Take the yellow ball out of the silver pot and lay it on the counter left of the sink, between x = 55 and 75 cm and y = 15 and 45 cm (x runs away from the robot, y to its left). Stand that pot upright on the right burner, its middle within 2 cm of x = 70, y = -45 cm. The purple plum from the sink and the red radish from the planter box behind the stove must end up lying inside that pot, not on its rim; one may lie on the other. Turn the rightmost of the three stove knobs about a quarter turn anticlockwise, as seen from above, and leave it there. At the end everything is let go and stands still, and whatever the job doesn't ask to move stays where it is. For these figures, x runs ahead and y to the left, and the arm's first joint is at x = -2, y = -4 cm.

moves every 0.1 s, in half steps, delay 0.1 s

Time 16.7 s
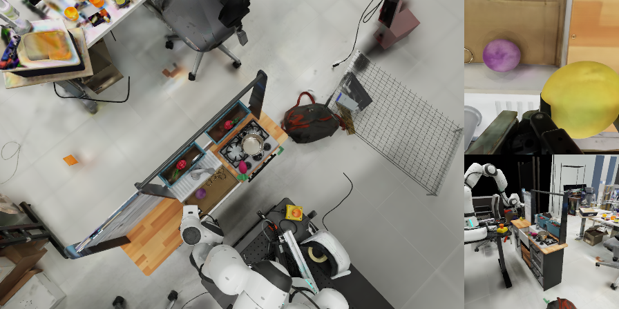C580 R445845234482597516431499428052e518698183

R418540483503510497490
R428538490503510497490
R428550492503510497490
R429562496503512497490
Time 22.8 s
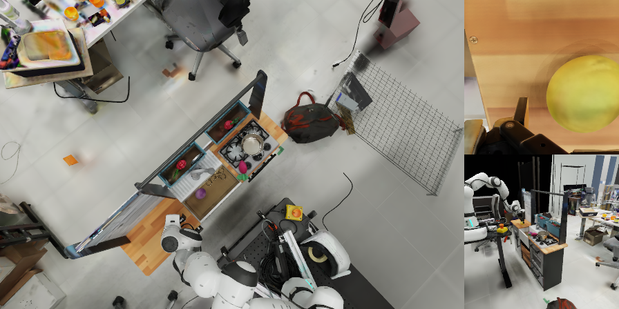C580 R421869224484597518427501431086e501724177

R556376508
R577404530
R588440550502500501500
R592474561
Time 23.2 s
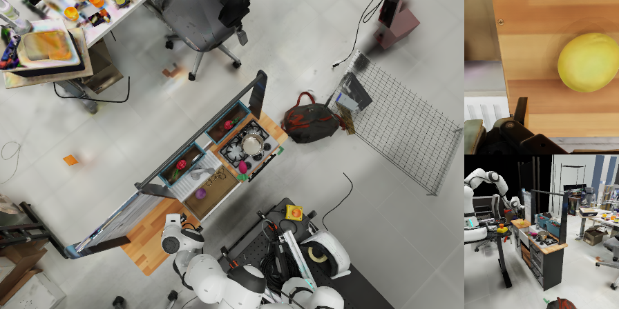C580 R426854227483597518428500431086e506712177

R570496549
R562506547
R555504549
R558502556501498502500
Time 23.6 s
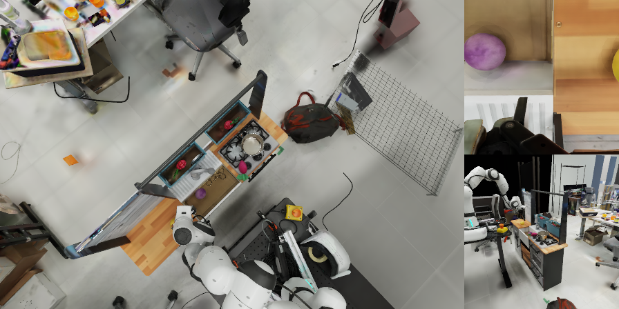C580 R438853236483597519427501431086e511708183

R545498549
R549504552
R551512552
R554518555501500502500
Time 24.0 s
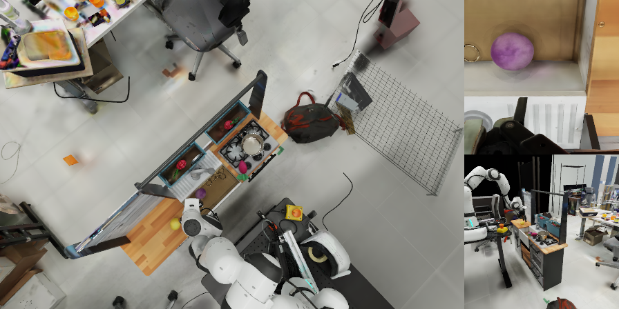C580 R446854244483597519428501431086e515707188

R545518549
R538524543
R528530534
R522534528
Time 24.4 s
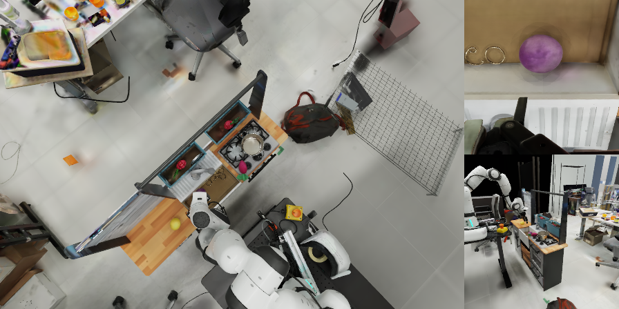C580 R454856251483597519428501431086e519708194

R516536525
R510534523
R507530522
R502526523
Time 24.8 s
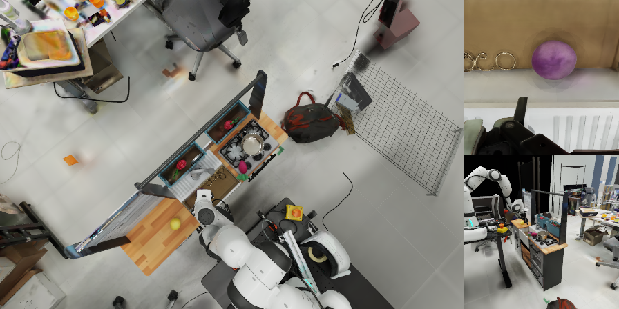C580 R458859254483597519428500431086e520709197

R502526523
R500524525
R499526527
R496524524
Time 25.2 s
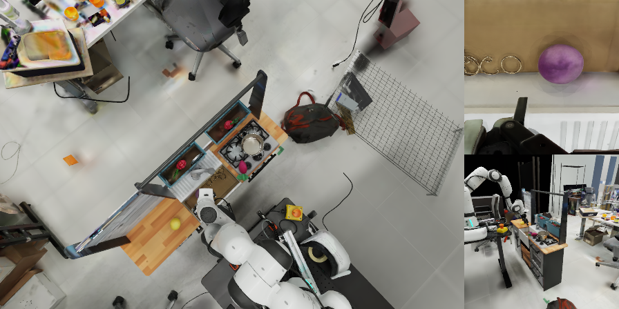C580 R461860255483597519428500431086e521710198

R493520521
R489518520
R487516517
R485516517
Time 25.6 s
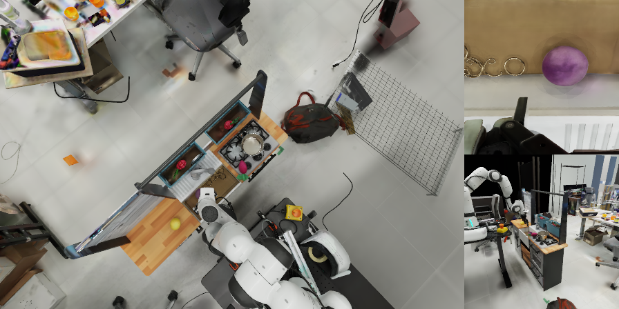C580 R462861256482597519428500431086e521711199

R487516517
R488516515
R493512513
R496508507
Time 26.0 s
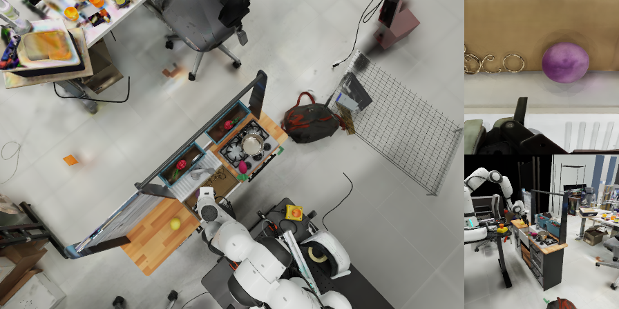C580 R460863257482596519428500431086e521713200

R499502504
hold
R501496498
R502496499
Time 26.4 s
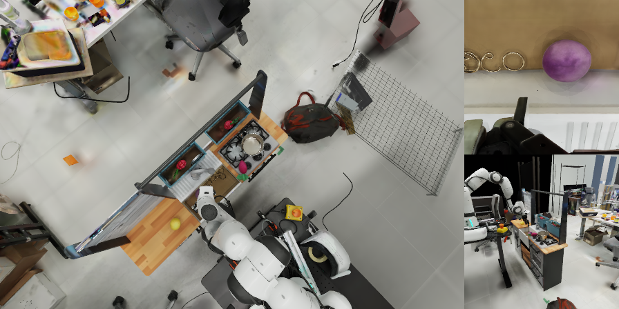C580 R460864258481596520428500431086e521715200

R503496497
R503496497
R503496497
R503496497
R503496497
R503496497
R503496497
R503496497
R503496497
R503496497
R503496497
R503496497
R503498497
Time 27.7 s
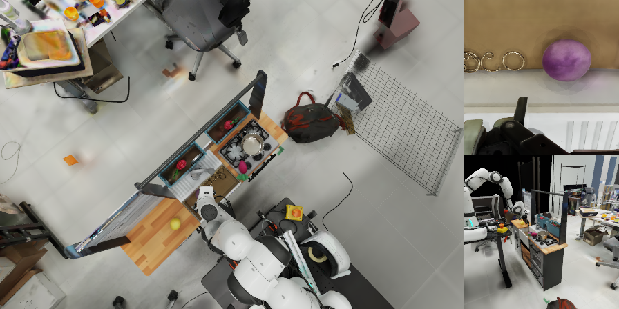C580 R460864258481596520428500431086e521714200

hold
hold
hold
hold
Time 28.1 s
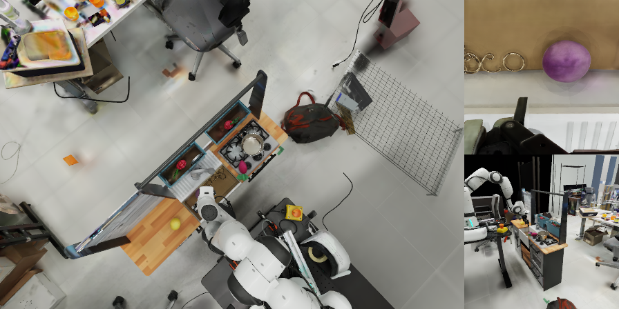C580 R460863258482596520428500431086e521714200

hold
R492528506
R484556514
R482560514
R474584522
R465600530
R460610535
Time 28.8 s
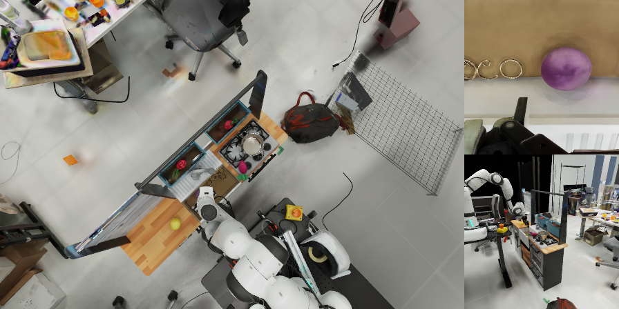C580 R459869258482597519428500431086e519719201

R460614535
R464608534
R467596531
R472582530
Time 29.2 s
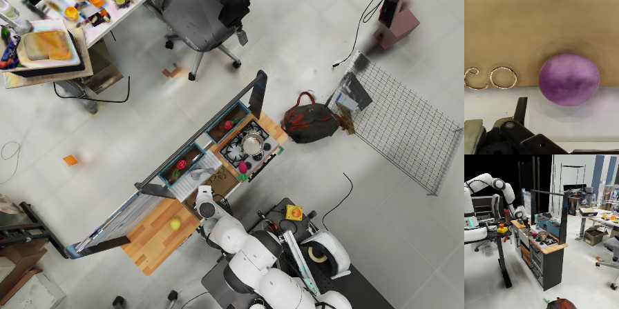C580 R456881260482596519428500430086e517731203

R475570526
R480552522
R483548518
R486544515
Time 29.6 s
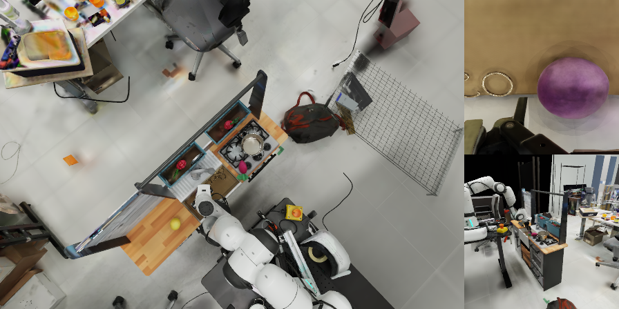C580 R454888262482596520428501430086e516739204

R488544513
R491544512
R491546510
R491546510
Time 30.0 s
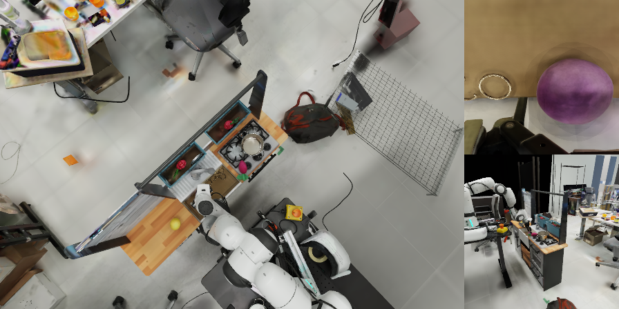C580 R454890263482596520428501430086e516742204

R494540509
R494534509
R494528509
R494526509
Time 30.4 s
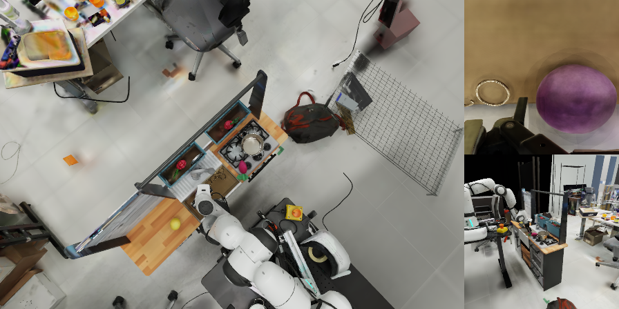C580 R454893263482596520429501430086e516744204

R494524509
R494524507
R494522507
R494514507
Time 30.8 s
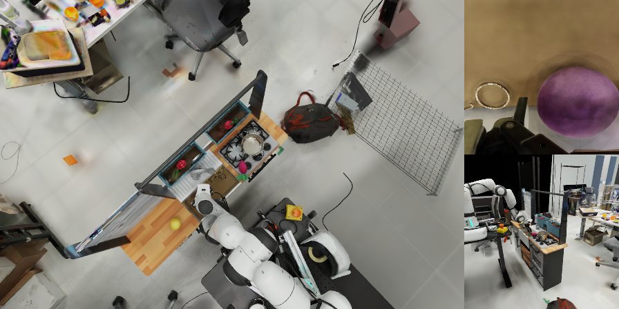C580 R454894263482596520428501431086e516746204

R493508504
R495500503
R496496501
R500496500
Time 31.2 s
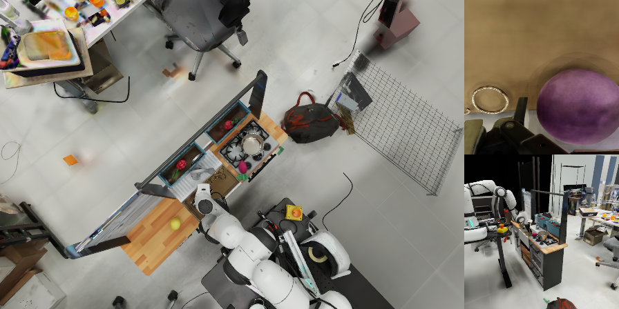C580 R453896264482596520427500432086e516749204

R502496499
R504496499
R505498497
R505498497
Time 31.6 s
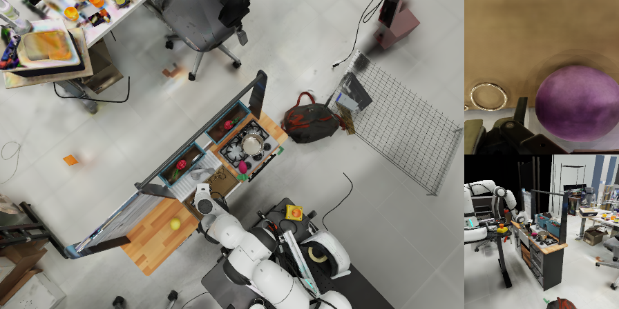C580 R452896264482596520428501431086e516749204

R505498497
R505498497
R505498497
R503498497
R503498497
R503496497
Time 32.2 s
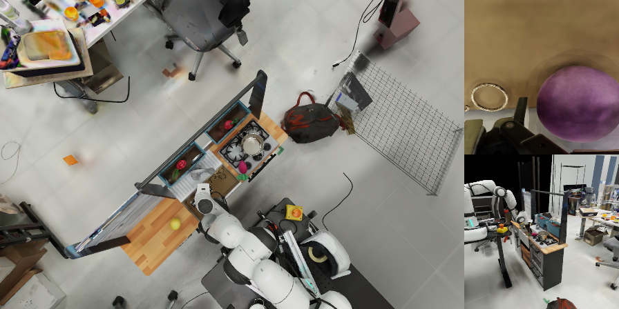C580 R453896264482596520428500431086e516749204

R502496499
R501496498
R500494500
R500494500
R500496500500500500460
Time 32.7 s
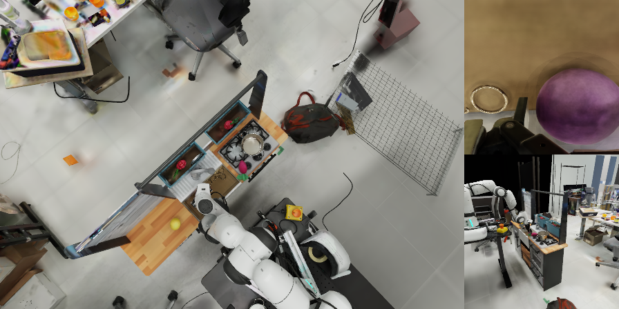C580 R453896264482596520428500431086e516749204

R500496500500500500460
R500498500500500500460
R500500500500500500460
R500500500500500500460
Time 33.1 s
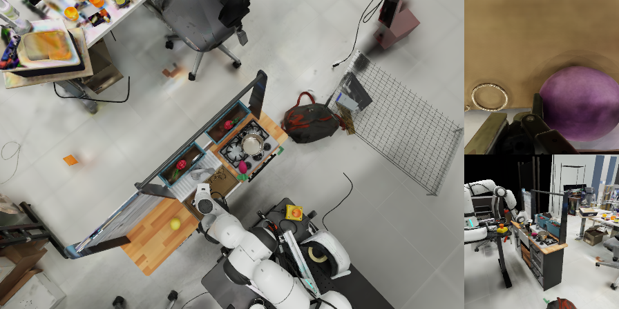C580 R453896264482596520428500431060e516748204

R502502499500500500460
R501502498500500500460
R500502500500500500460
hold
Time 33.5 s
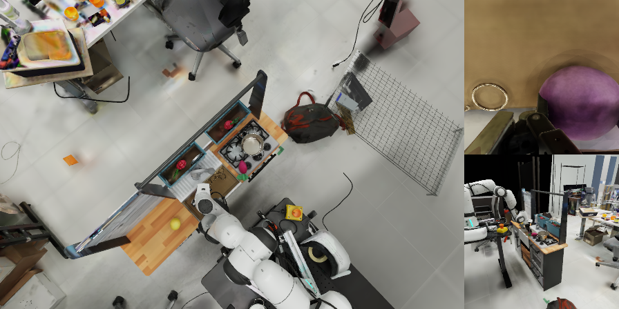C580 R453896264482596520428500431056e516747204

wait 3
R508468494
R514432485
R523388477
R528352470
R538332466
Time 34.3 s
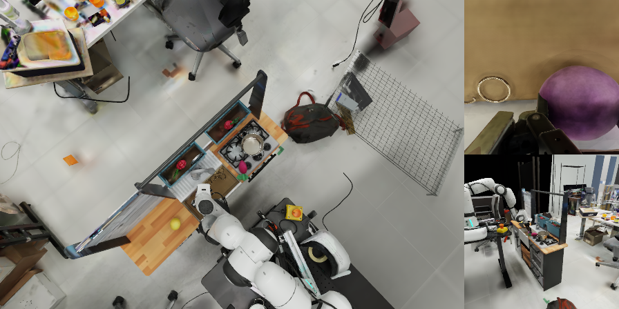C580 R454889263481596520428500431056e517740204

R547324463
R541368467
R560378483499504498490
R577382497497508497490
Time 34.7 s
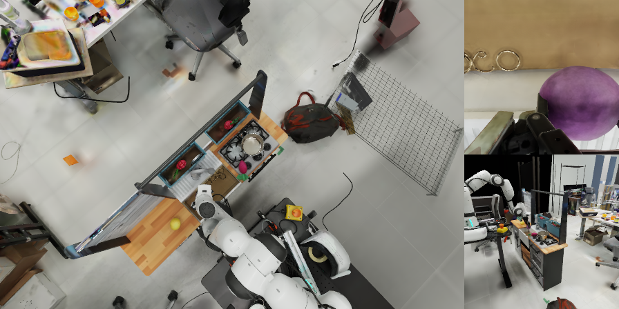C580 R457867260481596519427500431056e520719202

R601390526495514497490
R616392547493516496490
R612410554493516496490
R599426555493516496490
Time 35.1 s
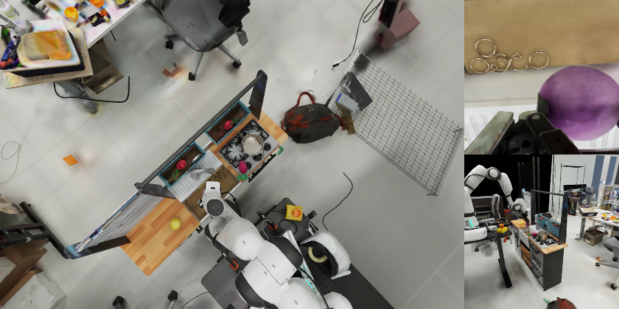C580 R471853264484597518423499436056e529705201

R584442549493514496490
R552460532494510498490
R546466537494512498490
R547470543494514498490
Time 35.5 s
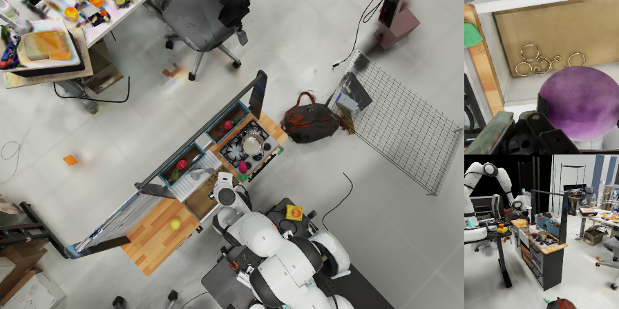C580 R484846271487598516419499441056e539698203

R556468556494516498490
R544470553496512499490
R544472563494512498490
R544474569494514498490
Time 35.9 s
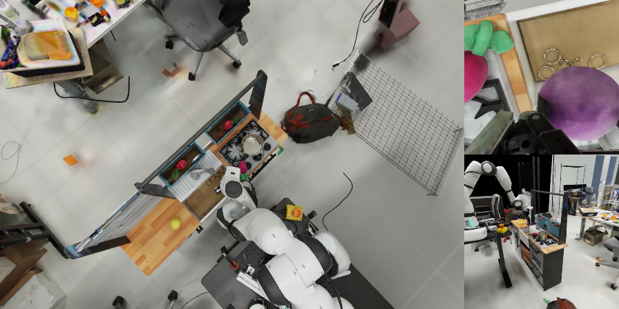C580 R493843276490598514416499446056e544696204

R547474580494516498490
R536478569496514499490
R534482575496514499490
R536484577494514498490
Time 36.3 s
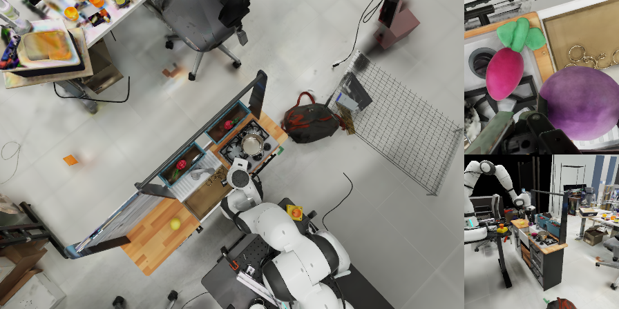C580 R502840284492599511412499452056e548695206

R541486589494516498490
R531492580496514499490
R533500587496514499490
R534508591495516497490
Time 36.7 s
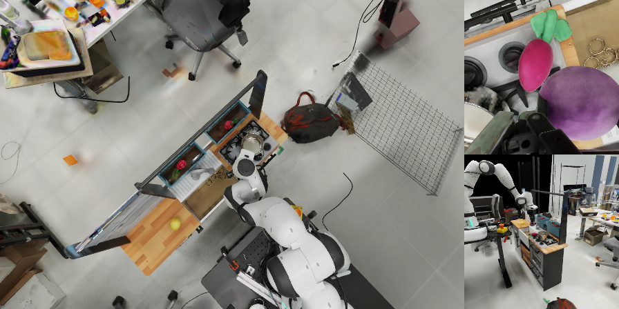C580 R509837292494599508409498458056e551696208

R540510601495518497490
R530512590497514497490
R534512593497516497490
R535512596497516497490
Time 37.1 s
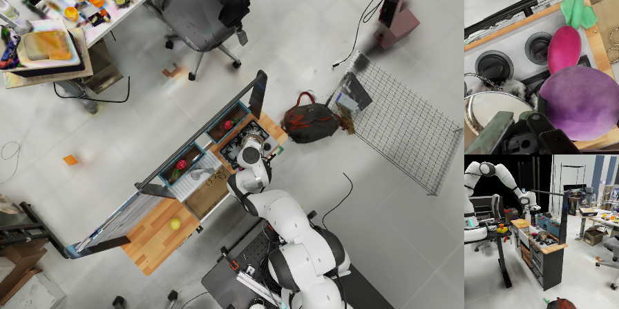C580 R516836301496600505407498464056e553700211

R539512603497518497490
R532512593497516497490
R529512588499514498490
R523514580499512498490
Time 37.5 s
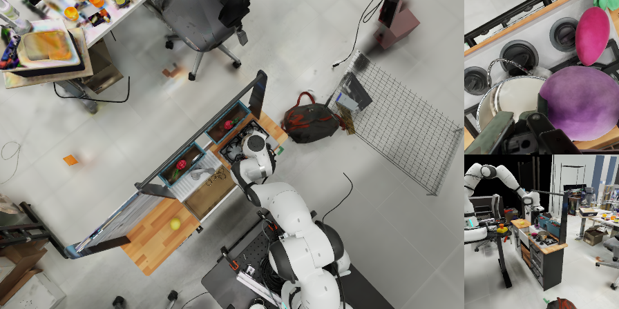C580 R523836310498600502404499471056e555705215

R518514575499512498490
R515512568499510498490
R513512561501510498490
R510512556501510498490
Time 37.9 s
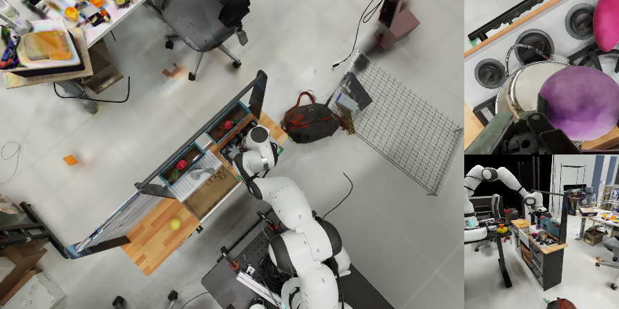C580 R527836317499600500403499474056e555710218

R508510550501510498490
R506510547501508498490
R506510547501508498490
R507510545502508499490
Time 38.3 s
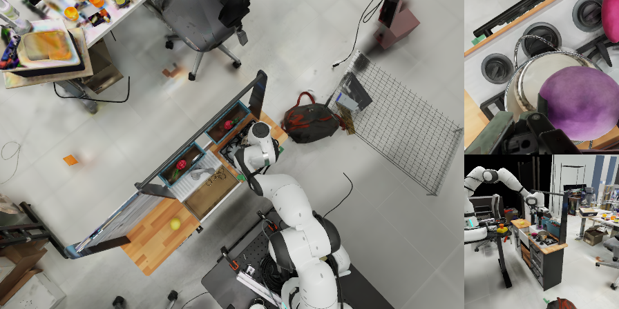C580 R528836320499600499403499476056e556713220

R506510541502508499490
R503510536502508499490
R500508531502506499490
R499508529502506499490
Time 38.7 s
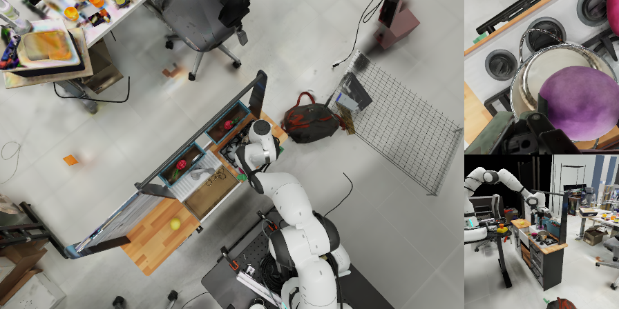C580 R529837322499600499403499477056e556715221

R499508527502506499490
R500508525502506499490
R498506524502506499490
R496502522504504499490
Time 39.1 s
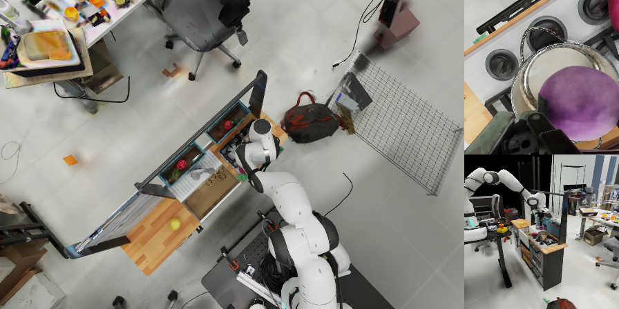C580 R530838323499600498402499478056e556717221

R494496517
R495492511
R497492505
R498494499
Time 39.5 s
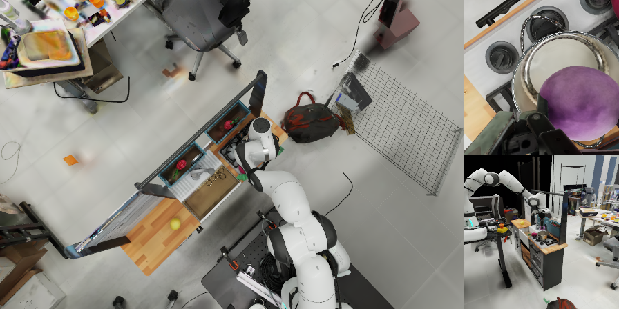C580 R529838326499600500402499480056e556719222

R501498496
R503500495
R503500495
R503500495
R502500494
R502500494
R502500494
R502500494
R501500496
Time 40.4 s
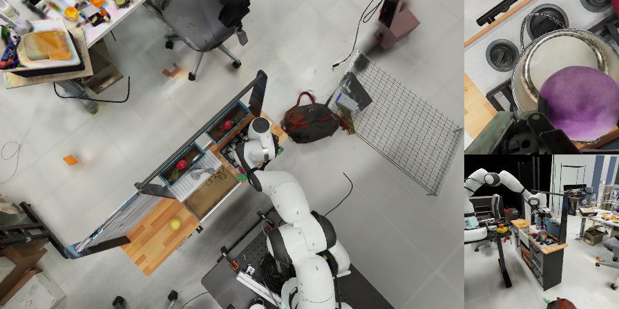C580 R529838326500600500402500480056e555719222

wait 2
R501496498
R501496498
R501496498
R500526500
R501556502
R501564504
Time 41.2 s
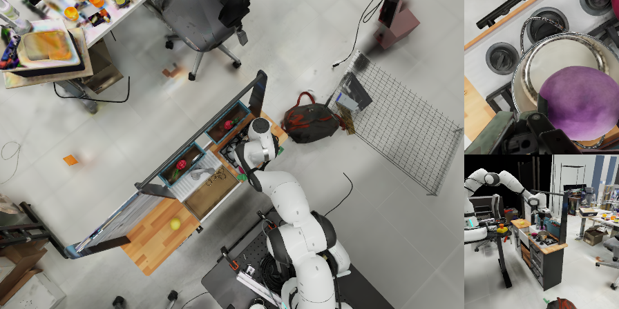C580 R529839325500600499402500480056e555720222

R499582510
R498586514
R497580518
R496572524
